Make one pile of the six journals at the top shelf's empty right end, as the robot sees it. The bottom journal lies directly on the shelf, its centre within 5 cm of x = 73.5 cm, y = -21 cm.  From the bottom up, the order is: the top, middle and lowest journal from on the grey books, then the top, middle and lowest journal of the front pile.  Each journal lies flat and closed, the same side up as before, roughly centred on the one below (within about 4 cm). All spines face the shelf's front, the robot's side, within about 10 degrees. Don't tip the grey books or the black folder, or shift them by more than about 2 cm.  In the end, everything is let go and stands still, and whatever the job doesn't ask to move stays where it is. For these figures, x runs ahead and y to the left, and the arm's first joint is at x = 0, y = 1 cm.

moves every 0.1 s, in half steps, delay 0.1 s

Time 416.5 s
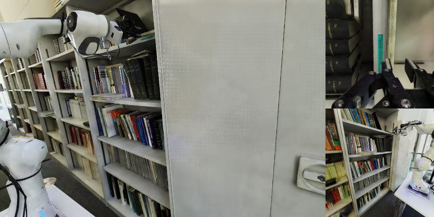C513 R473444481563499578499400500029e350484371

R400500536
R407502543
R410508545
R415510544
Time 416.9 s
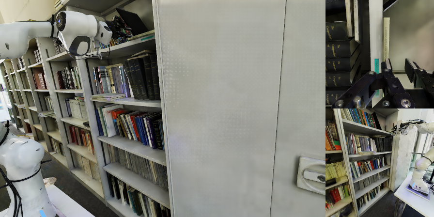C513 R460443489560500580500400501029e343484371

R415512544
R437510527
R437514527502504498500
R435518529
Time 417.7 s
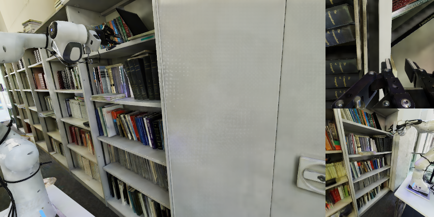C513 R441448504559502581501400502029e333484377

R424520535505502497500
R436514525
R433516527
R431514528505502497500
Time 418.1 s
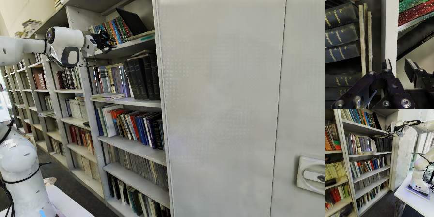C513 R433451512558502581501400502029e329484380

R422516535505502497500
R436512525505502497500
R435512527505504497500
R433514528507504497500
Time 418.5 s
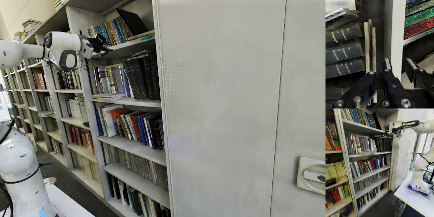C513 R424454519557503582501400503029e325484383

R424516535507504497500
R436512525507502497500
R434512525507502497495
R431510526507502497495
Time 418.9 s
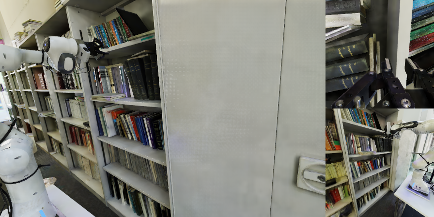C513 R415458526557503582501400503029e321486387

R424512535507502497495
R436508525507504497500
R433508527509502497500
R433506530509502497500
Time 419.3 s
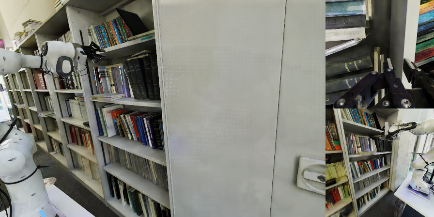C513 R406461533556503583501400503024e316487391

R423508539509502497500
R437502529509502495500
R434500533509502495500
R430500536509502495500
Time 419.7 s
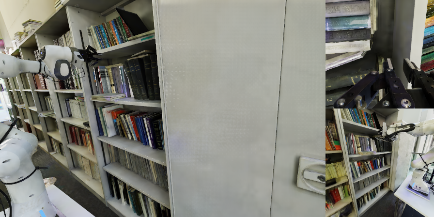C513 R398465539555503583501400503024e310490396

R423502545509502497500
R434498533509502497500
R432500534509502497500
R430502538507500497500
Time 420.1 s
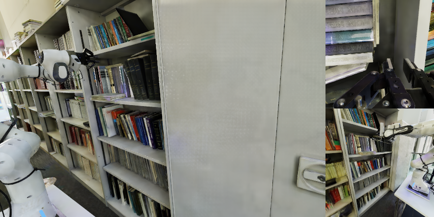C513 R389467546555502583501400502024e305493401

R422506549507500497500
R436502537507500497500
R435504543505502497500
R434506549
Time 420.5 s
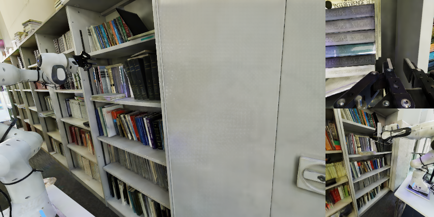C513 R381470553554501584500400501024e301497406

R426508560504500499500
R441504546
R445506555505500497500
R450504563505500497500
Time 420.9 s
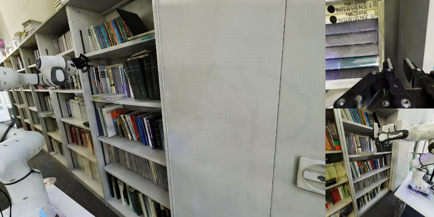C513 R373473561553502585500400502024e297502412

R448506577
R456502562507502497500
R463500569507502497495
R468500578504500499495
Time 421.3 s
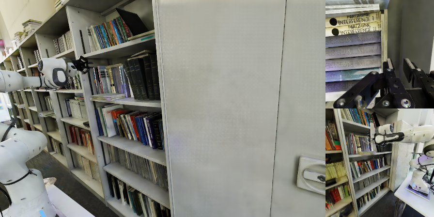C513 R369475570553501585500400502023e296505420

R468502592
R473498575
R480496580505500497500
R483496584505498497500
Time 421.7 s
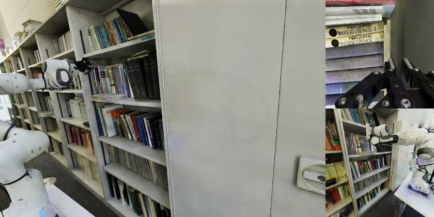C513 R367476581552502585501400502019e297509429

R483498599
R486496581
R487496585
R487498591
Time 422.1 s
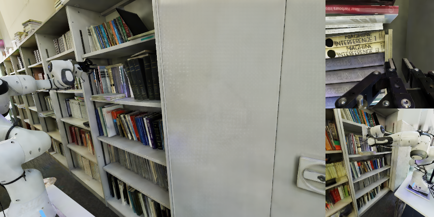C513 R368477592552502585501400502019e301513439

R483500599504496499500
R484500581
R489500575
R488498567
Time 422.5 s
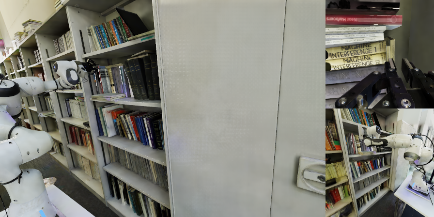C513 R369477602551502586501400502019e307516448

R487498563
R484500556
R487500549
R488502543
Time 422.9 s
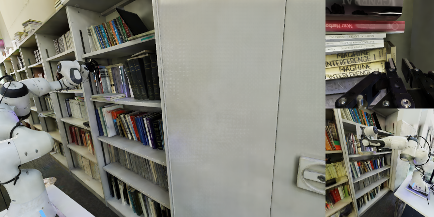C513 R371477609551502586501400502019e312519454

R488502537
R489502535
R489502533
R489502533
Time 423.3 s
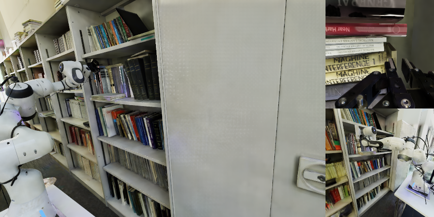C513 R372477612551502586501400502019e315521457

R488504529
R484504524
R483504520
R480506515
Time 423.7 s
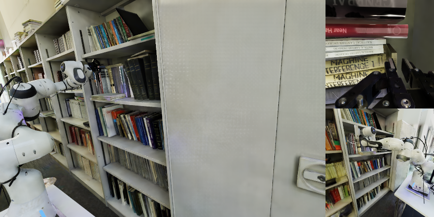C513 R373476614551502586501400501019e317522459

R480506513
R480506513
R484506510
R491504507
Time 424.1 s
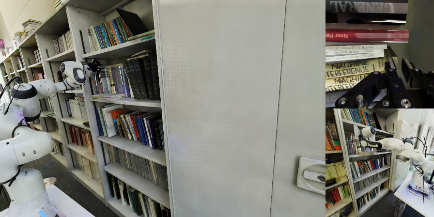C513 R371477615550501586501400501019e318523459

hold
R502496500
R502494498
R500494498
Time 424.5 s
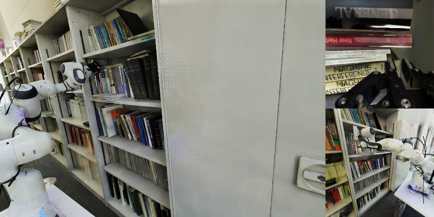C513 R371478616551501586500400501019e318523460

R498496498
R498496498
R498496498
hold
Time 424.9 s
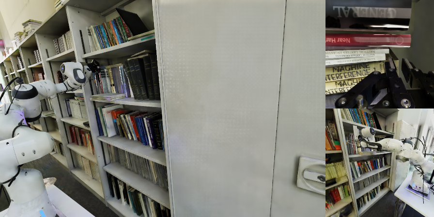C513 R371477616551500586500400500019e318523460

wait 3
R507500507
R512498516
R515498522
R516500527
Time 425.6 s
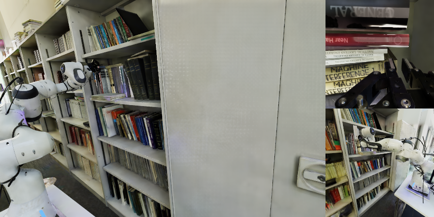C513 R371476617550500586500400500019e320524461

R516504531
R513508532
R506510525
R503512519
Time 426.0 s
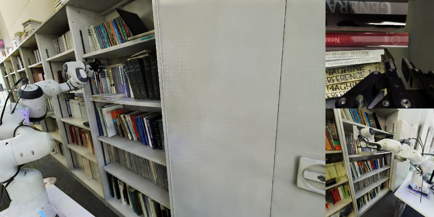C513 R374475620550498587500400498019e324525463

R502514514
R502514510494502501500
R503514509494502501481
R501512506496502501481
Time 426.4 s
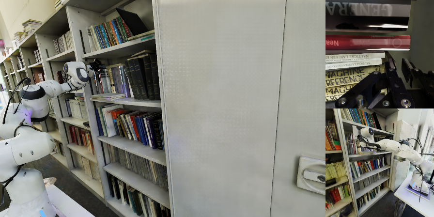C513 R374476621550500586500400500016e325525464

R501508504498500500484
R500502502500500500493
hold
hold
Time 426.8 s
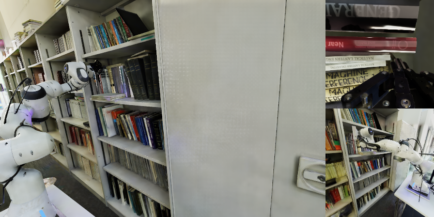C513 R374477621550501586500400501000e326526464

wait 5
R495498491
R490498484
R487498478
R484498473
R486500470
R489500468
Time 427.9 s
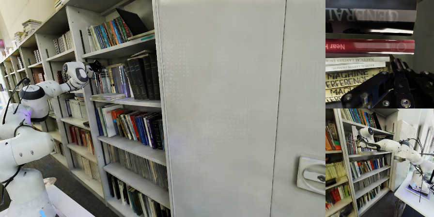C513 R372477620550501586500400501000e324525463

R491500466
R493498467
R496500471
R498500475
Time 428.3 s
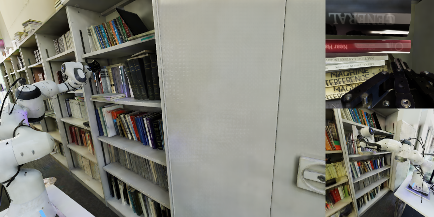C513 R370477618551501586501400500000e320525462

R501500480
R503500482
R502498484
R500498484
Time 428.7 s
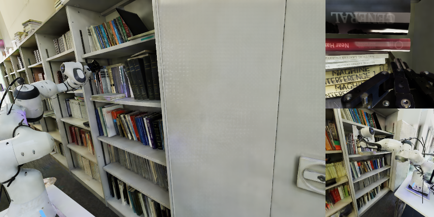C513 R370477617551500586501400500000e319524461

R500500486
R499502490
R501502494
hold
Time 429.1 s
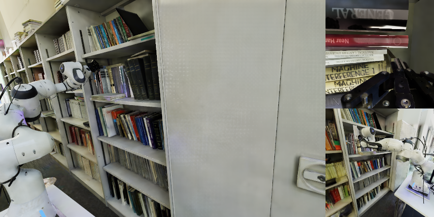C513 R370477615551501586500400501000e317523459

hold
hold
R499500504
R497498504
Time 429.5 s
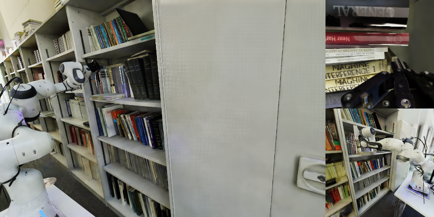C513 R370477615551501586500400501000e317523459

R497498504
R497498504
R497498504
R497498504
R508498485500504500514
R519498468500508500509
R542498448500512500511
R561500430500512500500
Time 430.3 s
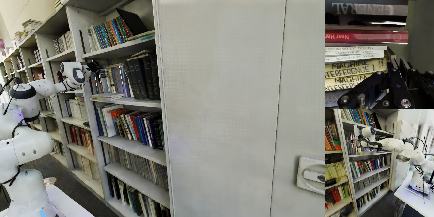C513 R372476613552500585500400500011e316522458

R552504439500510500500
R560506438498510502505
R566508435498508502500
R566506437498508502500
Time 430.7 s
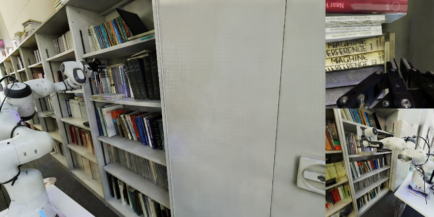C513 R380476606556499583499400500016e313519455

R572506434498508502500
R575508432498506502500
R566508437498506502500
R568510435497504504505
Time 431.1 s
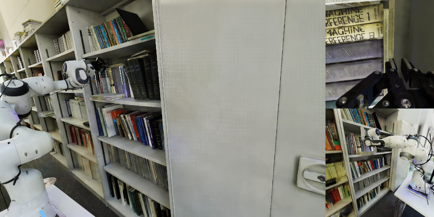C513 R392475597559498580498400499016e313515451

R566512437495504503505
R561512442
R554514449
R544514460497500504500
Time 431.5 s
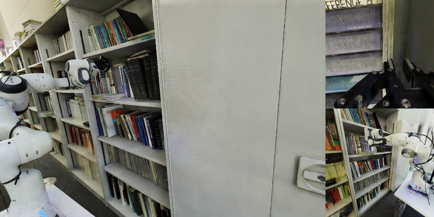C513 R402474589562499579498400499022e314510448

R535514467
R526512476
R519512481
R514510486
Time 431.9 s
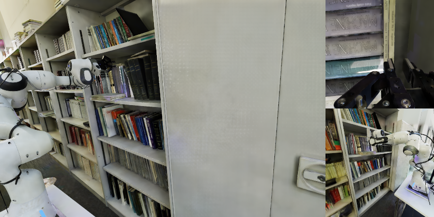C513 R408475585563499578499400499022e317506445

R514510488
R514508488
R514508488
R516508490
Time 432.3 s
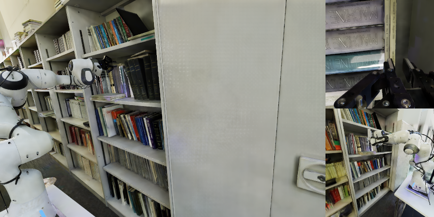C513 R411475584562499578500400499022e318504444

R511508494
R507506495
R502506498
R500506498
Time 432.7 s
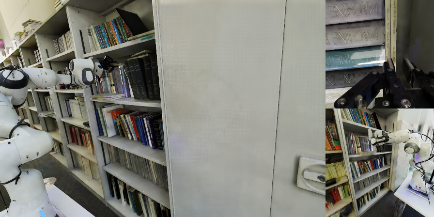C513 R412475583562500578500400499022e319503443

R500506500
R500506498
R500504498
hold
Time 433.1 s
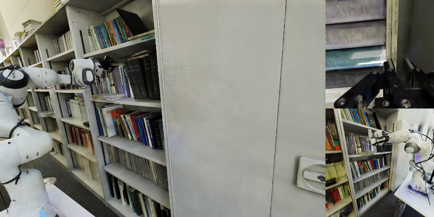C513 R412476583562500579499400501022e320502443

hold
hold
hold
hold
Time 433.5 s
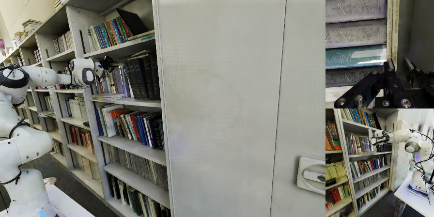C513 R412476583561500579500400501022e320502442

hold
hold
hold
R514500500
R526500500500498500500
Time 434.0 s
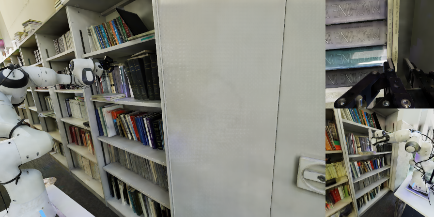C513 R412476583561501579500400501022e321501442

R532500503
R533500507
R529496510
R520492515
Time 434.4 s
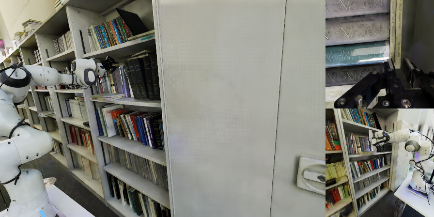C513 R416478583561501579501400500022e324500442

R515490520
R513488522
R511488520
R510488516
